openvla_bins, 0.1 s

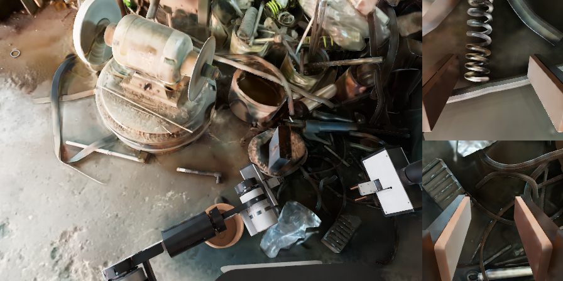R 390 141 750, -17 39 91, -22 -91 35, 28. L 185 163 946, 34 19 92, 42 85 -32, 46. Camera 950, 5 -37 -93

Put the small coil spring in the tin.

128 128 128 128 128 128 89 128 127 128 128 128 128 135
